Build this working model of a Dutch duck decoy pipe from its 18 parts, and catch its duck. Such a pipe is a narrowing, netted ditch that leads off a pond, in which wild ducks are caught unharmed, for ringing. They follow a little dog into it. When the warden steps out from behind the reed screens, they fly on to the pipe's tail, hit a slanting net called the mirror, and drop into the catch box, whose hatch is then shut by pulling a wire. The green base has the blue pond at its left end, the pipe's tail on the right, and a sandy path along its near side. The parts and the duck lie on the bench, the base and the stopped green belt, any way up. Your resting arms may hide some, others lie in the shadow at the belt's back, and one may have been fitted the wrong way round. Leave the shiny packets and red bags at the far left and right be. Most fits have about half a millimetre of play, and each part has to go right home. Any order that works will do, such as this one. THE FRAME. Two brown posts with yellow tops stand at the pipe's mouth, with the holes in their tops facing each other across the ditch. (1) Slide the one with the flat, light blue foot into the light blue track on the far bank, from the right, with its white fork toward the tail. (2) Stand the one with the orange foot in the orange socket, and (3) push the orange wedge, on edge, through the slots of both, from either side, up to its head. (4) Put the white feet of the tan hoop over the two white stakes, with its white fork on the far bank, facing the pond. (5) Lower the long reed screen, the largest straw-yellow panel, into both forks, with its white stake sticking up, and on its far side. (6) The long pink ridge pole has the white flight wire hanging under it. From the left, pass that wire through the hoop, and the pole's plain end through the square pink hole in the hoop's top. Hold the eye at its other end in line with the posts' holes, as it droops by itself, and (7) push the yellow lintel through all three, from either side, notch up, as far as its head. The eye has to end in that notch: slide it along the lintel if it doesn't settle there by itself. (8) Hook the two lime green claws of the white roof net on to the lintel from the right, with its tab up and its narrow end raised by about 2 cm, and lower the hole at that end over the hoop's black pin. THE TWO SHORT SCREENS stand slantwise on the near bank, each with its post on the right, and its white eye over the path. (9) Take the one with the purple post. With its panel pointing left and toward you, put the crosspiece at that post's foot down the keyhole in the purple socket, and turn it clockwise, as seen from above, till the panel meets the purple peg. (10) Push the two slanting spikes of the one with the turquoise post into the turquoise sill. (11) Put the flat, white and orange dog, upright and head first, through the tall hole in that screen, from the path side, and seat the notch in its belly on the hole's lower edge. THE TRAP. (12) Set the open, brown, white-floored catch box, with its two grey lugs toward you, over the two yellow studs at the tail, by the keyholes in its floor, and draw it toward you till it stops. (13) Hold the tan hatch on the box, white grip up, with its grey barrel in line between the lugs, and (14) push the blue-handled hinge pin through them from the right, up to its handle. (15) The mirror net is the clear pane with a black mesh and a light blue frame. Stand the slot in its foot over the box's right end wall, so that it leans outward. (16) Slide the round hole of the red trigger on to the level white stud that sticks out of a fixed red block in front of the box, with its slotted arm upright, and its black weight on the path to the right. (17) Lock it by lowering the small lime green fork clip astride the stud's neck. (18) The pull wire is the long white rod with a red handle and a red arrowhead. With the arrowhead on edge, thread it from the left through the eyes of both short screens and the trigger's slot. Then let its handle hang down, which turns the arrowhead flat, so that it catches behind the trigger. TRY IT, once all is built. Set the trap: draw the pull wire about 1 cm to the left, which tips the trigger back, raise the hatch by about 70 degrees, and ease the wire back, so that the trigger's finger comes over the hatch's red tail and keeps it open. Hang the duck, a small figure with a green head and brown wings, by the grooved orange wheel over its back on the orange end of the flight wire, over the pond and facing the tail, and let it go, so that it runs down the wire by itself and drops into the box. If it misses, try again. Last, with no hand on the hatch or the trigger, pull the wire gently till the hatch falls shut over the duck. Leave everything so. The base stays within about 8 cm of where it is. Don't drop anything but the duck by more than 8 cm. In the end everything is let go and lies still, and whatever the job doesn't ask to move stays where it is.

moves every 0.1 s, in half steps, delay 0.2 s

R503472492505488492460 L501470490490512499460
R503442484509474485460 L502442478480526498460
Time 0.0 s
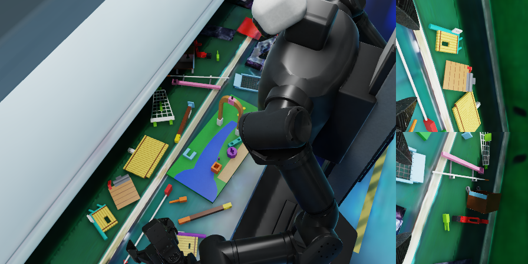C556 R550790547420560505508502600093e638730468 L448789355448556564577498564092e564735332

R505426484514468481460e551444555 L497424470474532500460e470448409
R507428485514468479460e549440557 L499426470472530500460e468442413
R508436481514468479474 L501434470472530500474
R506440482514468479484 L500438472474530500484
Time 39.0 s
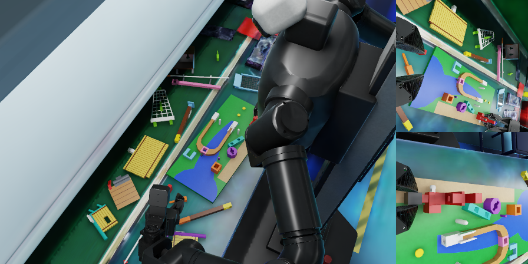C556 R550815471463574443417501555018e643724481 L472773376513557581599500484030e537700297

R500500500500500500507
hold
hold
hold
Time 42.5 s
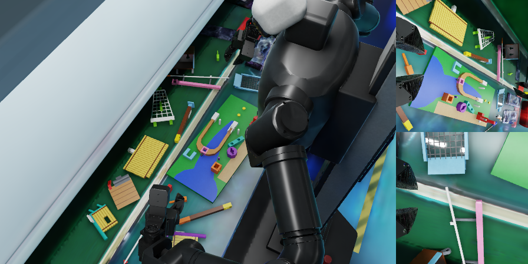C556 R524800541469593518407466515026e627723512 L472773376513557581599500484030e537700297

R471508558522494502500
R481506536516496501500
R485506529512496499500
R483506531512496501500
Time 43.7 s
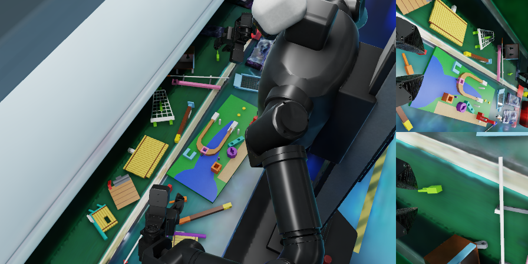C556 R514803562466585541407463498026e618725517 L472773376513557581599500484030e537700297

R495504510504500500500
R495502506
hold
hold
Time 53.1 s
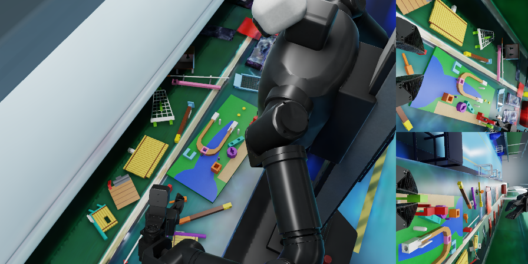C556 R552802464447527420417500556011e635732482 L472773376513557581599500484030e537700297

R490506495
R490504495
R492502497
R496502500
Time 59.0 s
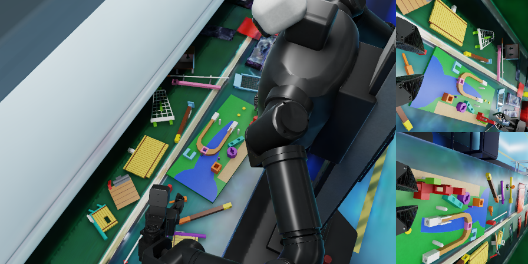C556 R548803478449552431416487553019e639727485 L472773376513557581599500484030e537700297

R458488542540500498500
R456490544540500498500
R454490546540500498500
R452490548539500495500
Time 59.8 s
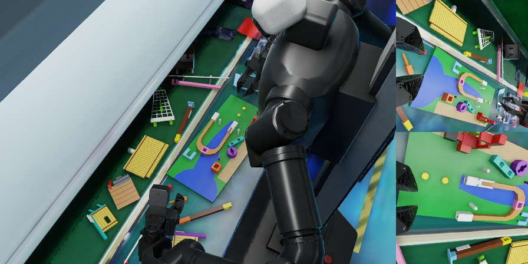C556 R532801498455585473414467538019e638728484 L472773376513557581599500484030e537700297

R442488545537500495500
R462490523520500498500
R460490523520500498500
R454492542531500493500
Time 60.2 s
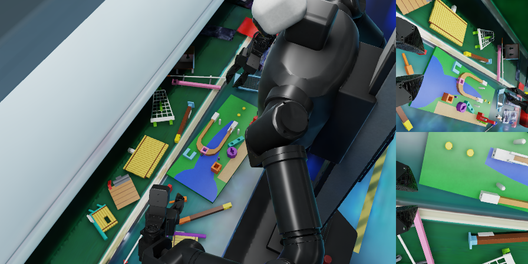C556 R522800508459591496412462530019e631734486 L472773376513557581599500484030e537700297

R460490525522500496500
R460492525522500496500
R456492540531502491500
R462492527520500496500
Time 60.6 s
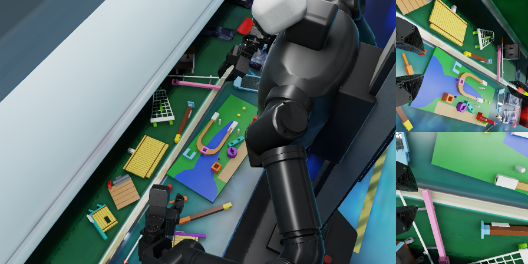C556 R515798515463592513411461523019e623738488 L472773376513557581599500484030e537700297

R458490526520500496500
R454490544531502491500
R460490527521500494500
R462492525521498494500
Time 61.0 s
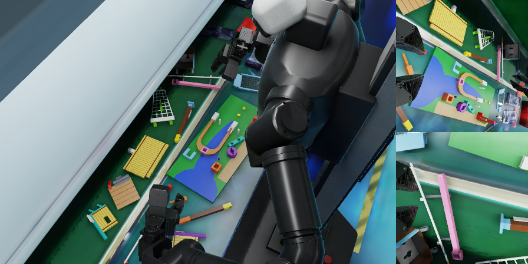C556 R508797524469590531409463517019e614742490 L472773376513557581599500484030e537700297

R456490542531500489500
R464492525521500494500
R462492525521500492500
R461492537529500489500
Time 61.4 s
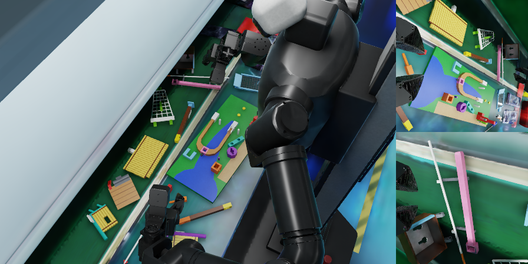C556 R501795531475585547407466511019e602745492 L472773376513557581599500484030e537700297

R464492523521500492500
R470496519519500492500
R472496526523500490500
R470496521521498492500
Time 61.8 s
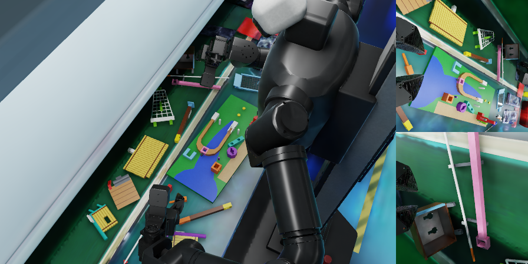C556 R495794537480578560405471507019e593747493 L472773376513557581599500484030e537700297

R479498512512498495500
R483500511510498495500
R485500513513500493500
R485500511510500495500
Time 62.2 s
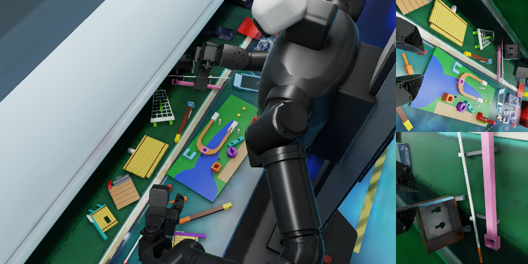C556 R491793541484571569403475503019e586747493 L472773376513557581599500484030e537700297

R487500507508498497500
R489500507508498497500
R490500505508500497500
R488500505508500497500e481496510
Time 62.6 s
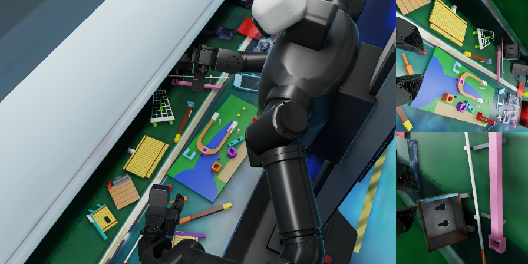C556 R488793544487566574402479501019e582747493 L472773376513557581599500484030e537700297

R488500505506500497500e483494513
R492498505
R496498502
hold
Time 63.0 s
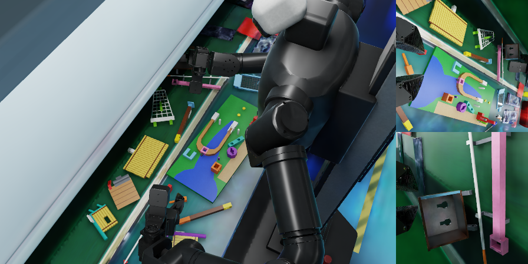C556 R487793545488563577402481500019e579746494 L472773376513557581599500484030e537700297

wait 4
R499526508495498488500
R501546516490498477500
R498540518492500479500
R496530518493502487500
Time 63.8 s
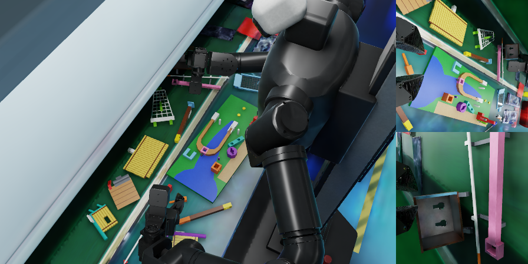C556 R486797546491565575401487499019e577746495 L472773376513557581599500484030e537700297

R499528514495502490500
R499524514497500492500
R497520508497500494500
R499516506
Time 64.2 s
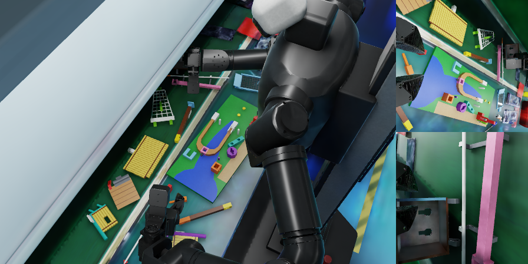C556 R486804549499569573400498500019e572744496 L472773376513557581599500484030e537700297

R497514506e493492513
R499512506e495492516
R497508506
R498510502
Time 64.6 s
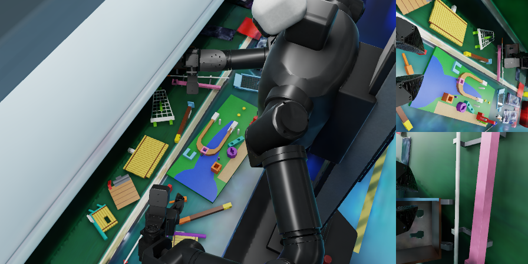C556 R487807550501570572400500501019e570743497 L472773376513557581599500484030e537700297

R498510502
R498510502
R498506502
hold
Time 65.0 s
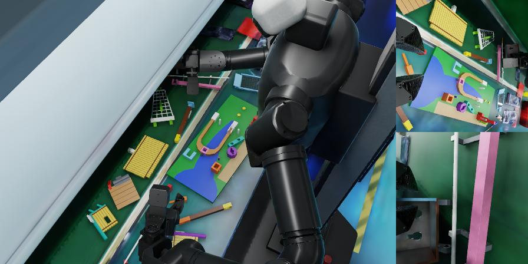C556 R487809552501570572400500501019e569743498 L472773376513557581599500484030e537700297

R498500498498500500488
R498500498498500500488
R498498500500500500492
hold
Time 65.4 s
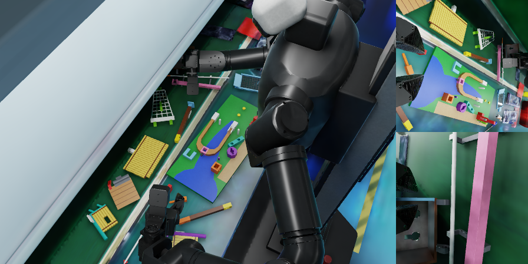C556 R486809552501570572400500501013e569743498 L472773376513557581599500484030e537700297

hold
hold
hold
R500500500500500500495
R500500500500500500495
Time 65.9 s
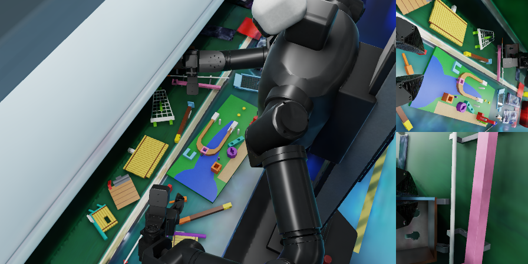C556 R486809551500570572400500501006e569743498 L472773376513557581599500484030e537700297

hold
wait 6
R501474494498494500497
R501448488494488501497
R502450478490476505497
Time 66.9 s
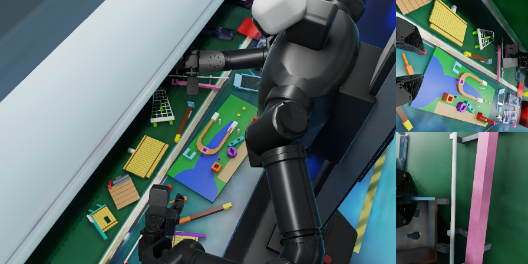C556 R486808551500570571400501500004e570743499 L472773376513557581599500484030e537700297

R505466468488468505497
R511474461488464503497
R511472463486464505497
R513472463486464503497
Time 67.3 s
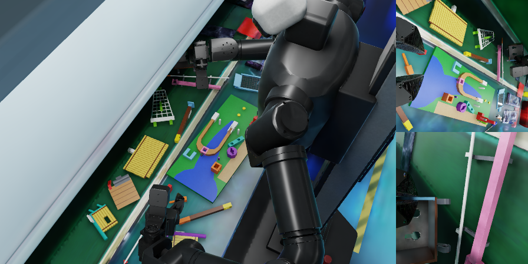C556 R487800546487575564402498482004e581741506 L472773376513557581599500484030e537700297

R517470463488464503497
R517470461488462501497
R521472464488462499497
R523472464488464499497
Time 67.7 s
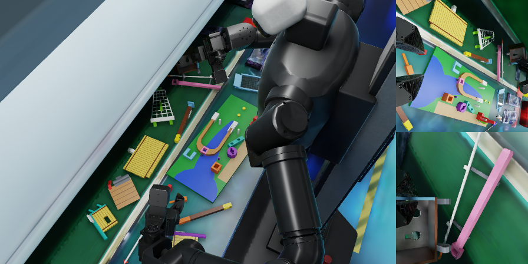C556 R489795537470581550410494456004e593736514 L472773376513557581599500484030e537700297

R525472462490464499497
R529474462490464499497
R531474463490462497497
R537476463490462495497
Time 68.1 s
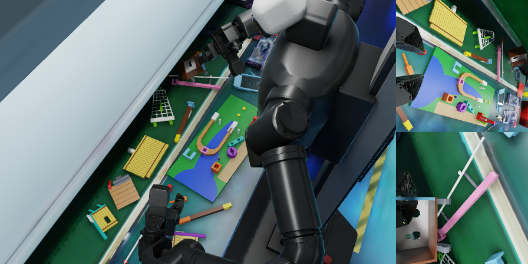C556 R494790529459585533425490435004e602726523 L472773376513557581599500484030e537700297

R537476463491464493497
R542480461493464491497
R544480462493462491497
R550484460493464489497
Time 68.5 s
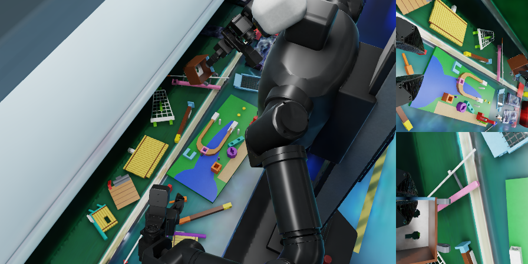C556 R501786520457589515445487418004e608714531 L472773376513557581599500484030e537700297

R554488461495464488497
R556494459495466486497
R560500461496468482497
R538502475497482488497e494500501
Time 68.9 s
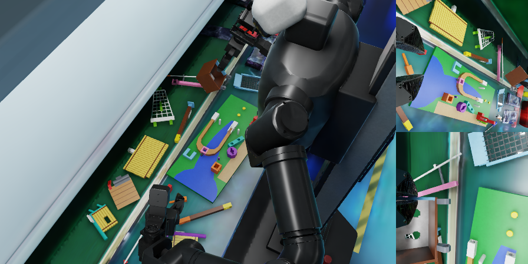C556 R512783512463593500467487406004e610705536 L472773376513557581599500484030e537700297

R536508479497486486497
R553516471498484478497
R542514474498486482497
R540522475498492478497
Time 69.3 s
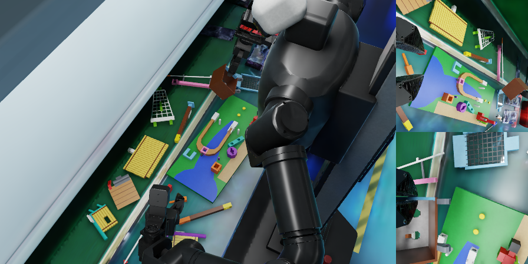C556 R522785506475597494481488403004e608704536 L472773376513557581599500484030e537700297

R550532476499494470497
R536526475496496478497
R528526482498504476497
R531530485499508470497
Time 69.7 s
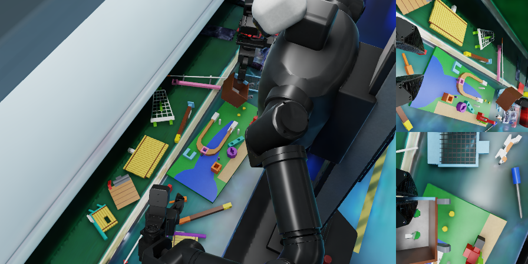C556 R532790501492599492485490402004e603709536 L472773376513557581599500484030e537700297

R525526484496506478497
R519522490498510480497
R517522491498512476497
R515522489496512478497
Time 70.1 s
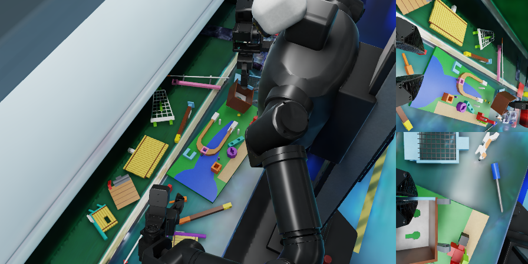C556 R537794499509599491479493402004e597713534 L472773376513557581599500484030e537700297

R509518493496514480497
R508514495496516480497e471496506
R507512495498514482497e471490508
R504506500499510488497
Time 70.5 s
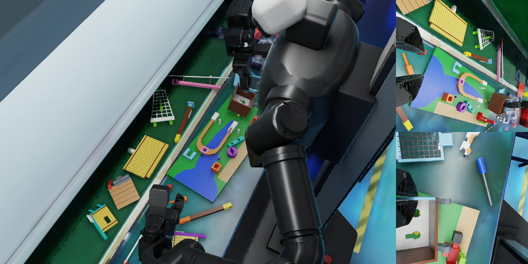C556 R540798497523596487469494405004e592716533 L472773376513557581599500484030e537700297

R502508496495516484497
R503508494494524477497
R502508496497516484497e475492506
R498504496495518484497e475486510
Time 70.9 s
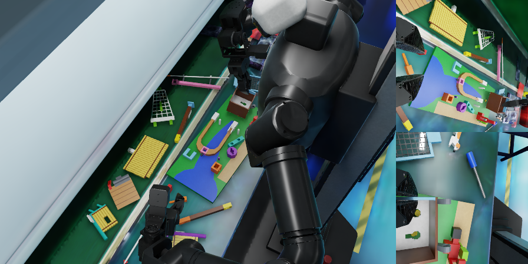C556 R541800497532593481458497409004e587716534 L472773376513557581599500484030e537700297

R496500498494526479497
R498502500497518486497
R502502500501506494497
hold
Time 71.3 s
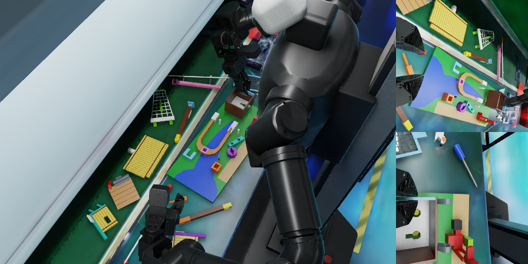C556 R540801496540588473445500417004e583715534 L472773376513557581599500484030e537700297

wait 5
R500504498
R500508498
R500512500500500502497
R500514500e490488505
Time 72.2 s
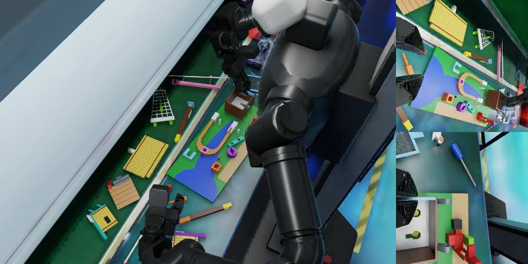C556 R540801496541587473444501417004e582715534 L472773376513557581599500484030e537700297

R502514500e487486507
R501508506
R502504504
hold
